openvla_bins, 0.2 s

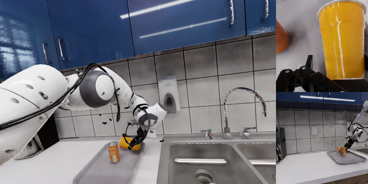R -34 348 876, -50 78 38, 48 -12 87, 87. Camera 469, -14 -98 -11

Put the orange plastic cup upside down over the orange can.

126 131 130 127 128 128 255
